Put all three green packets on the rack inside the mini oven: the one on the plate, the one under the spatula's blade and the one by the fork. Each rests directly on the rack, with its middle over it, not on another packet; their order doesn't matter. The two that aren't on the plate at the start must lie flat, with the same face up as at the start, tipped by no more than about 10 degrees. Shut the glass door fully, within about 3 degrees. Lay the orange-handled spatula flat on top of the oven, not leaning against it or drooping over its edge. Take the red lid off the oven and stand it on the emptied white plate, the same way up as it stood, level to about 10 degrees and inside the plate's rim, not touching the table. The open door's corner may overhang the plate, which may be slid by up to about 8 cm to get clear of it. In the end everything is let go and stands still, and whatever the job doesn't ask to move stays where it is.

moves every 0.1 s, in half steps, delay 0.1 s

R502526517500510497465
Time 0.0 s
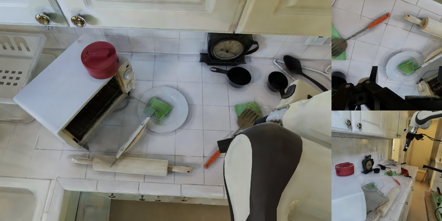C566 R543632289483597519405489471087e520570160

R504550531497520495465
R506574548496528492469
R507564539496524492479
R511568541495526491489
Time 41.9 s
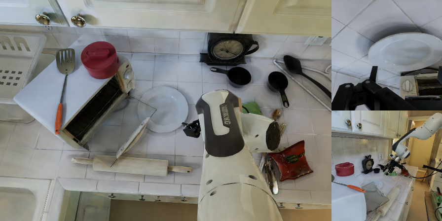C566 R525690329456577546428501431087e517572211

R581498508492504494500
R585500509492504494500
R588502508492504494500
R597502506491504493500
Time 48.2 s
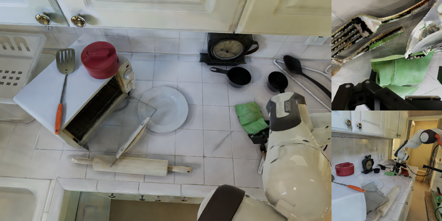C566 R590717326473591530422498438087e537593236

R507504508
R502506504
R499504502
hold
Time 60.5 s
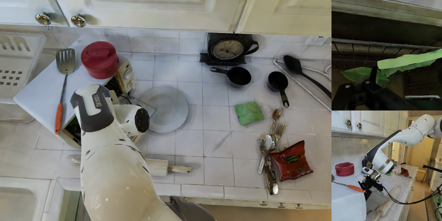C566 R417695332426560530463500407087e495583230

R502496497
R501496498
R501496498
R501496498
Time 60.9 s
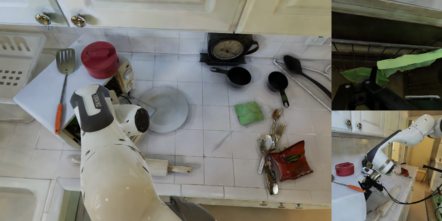C566 R417695332426560530463500407087e495583230

R501496498
hold
hold
hold
R501502496
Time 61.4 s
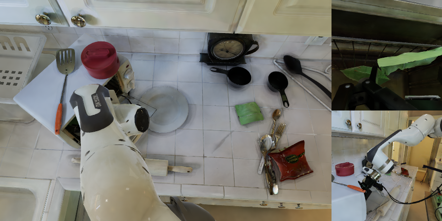C566 R417694332426560530463500407087e495583230

R501502496
R501502496
R501502496
hold
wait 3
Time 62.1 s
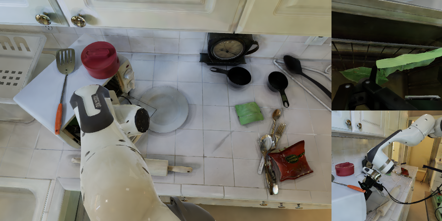C566 R417694332426560530463500407087e495582229

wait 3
R531480489
R563460476
R587448467
R598440460
R596440456500500503500
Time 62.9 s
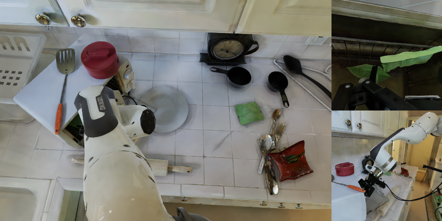C566 R426690330427561531462501408087e498579224

R568456462
R566466471495510496500
R570472482492520491500
R560478489492520491500
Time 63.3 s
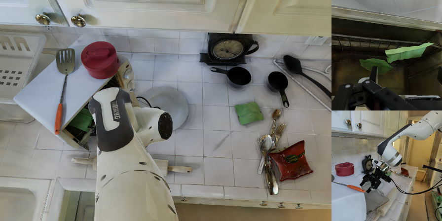C566 R438684326430563534457501410087e501574215

R563482501490526487500
R564486510488534486500
R568488518485540483500
R566488519484544482500
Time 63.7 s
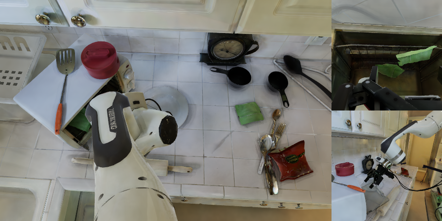C566 R447682327440569540445501416087e502572210

R565488518484546482500
R564490520482546484500
R568492518483548486500
R572496519482548488500
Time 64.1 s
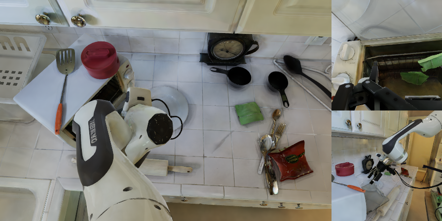C566 R457680331457578546427501431087e502571207

R579500516485550490500
R582502516485550493500
R586504514485552496500
R590506512487554497500
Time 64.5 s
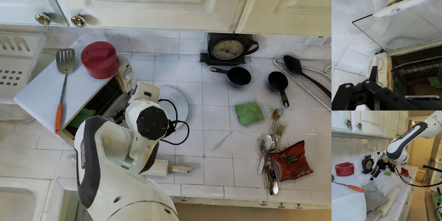C566 R469679334474584549412501452087e504570206

R593508512490554500500
R595510512493554499500
R597514510496554502500
R599516510499554502500
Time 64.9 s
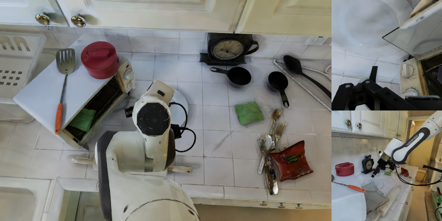C566 R483680336489586550403501477087e506570206

R572514506499540502500
R575516506502538501500
R579518509502540501500
R568516508502534501500
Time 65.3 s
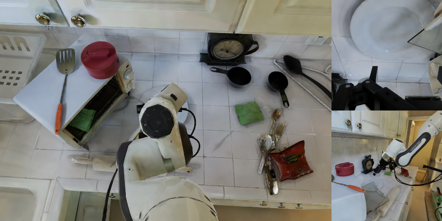C566 R495681337500586551400501499087e508570206

R577520510503536500500
R583522512503540500500
R568522513503534500500
R578522518504536498500
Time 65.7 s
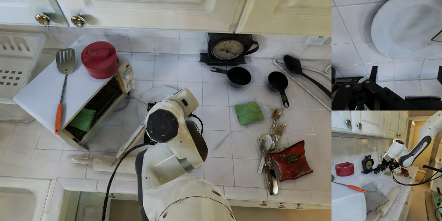C566 R506682336509585552402500518087e510570206

R584524523505540497500
R570522525504534495500
R581524526502538494500
R590524528501542493500
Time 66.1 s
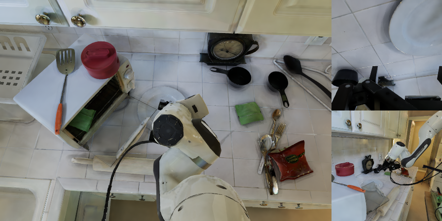C566 R516684336517583553406498535087e511571208

R579520526501536493500
R586520527502538491500
R594522526500542490500
R580518525500536490500
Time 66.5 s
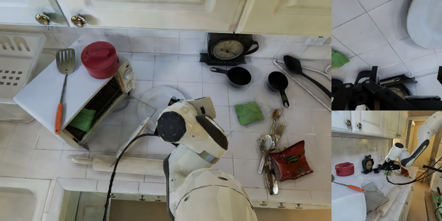C566 R528686337528582549416497553087e512572211

R587520525500538490500
R594520526502542488500
R581518523502534488500
R588520524500536487500
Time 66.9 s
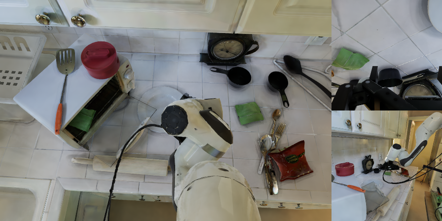C566 R538688338537581545425497567087e511573214

R597522523500542487500
R582518522500536487500
R588520524500538487500
R594522523500542487500
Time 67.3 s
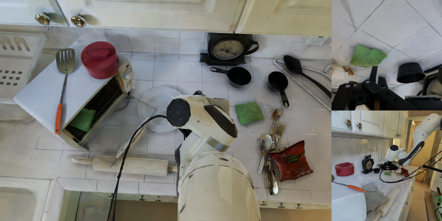C566 R549690339546580539438498579087e511575218

R579520522499536489500
R579520522499536492500
R578522521499536492500
R578520518497536490500
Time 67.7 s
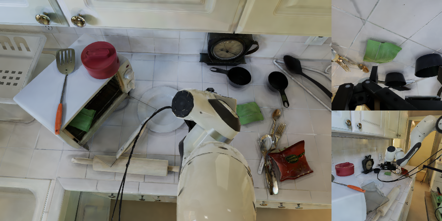C566 R559691339554578531452498588087e510577223

R560518517496528492500
R553518517496524492500
R547516514496522492500
R547516512496522492500
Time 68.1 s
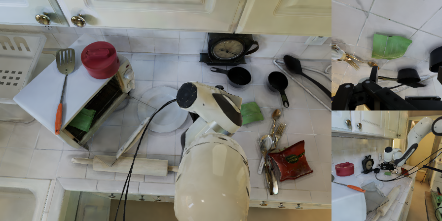C566 R566692340559577524464498593087e510580227

R544516512497520495500
R540516511497518495500
R538514510497516495500
R537514509495516493500
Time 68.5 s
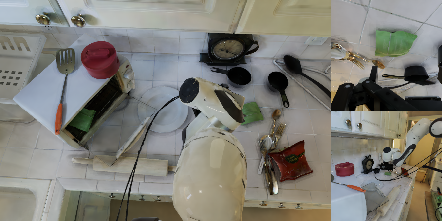C566 R571693341562576520471498596087e509582230

R537514509494516495500
R532514508495514496500
R527514508495510496500
R522514507495508496500
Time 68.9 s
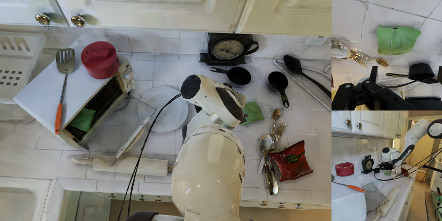C566 R573693341563575517476498597087e509583232

R519512505495506496500
R518512504495506496500
R518510504495506496500
R513510506494504498500
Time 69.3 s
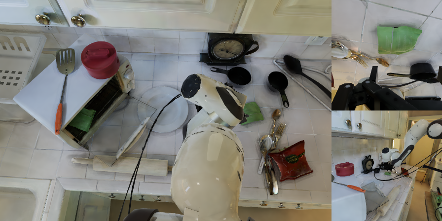C566 R574694341564575516477499597087e509584233

R511508506
R506506505
hold
hold
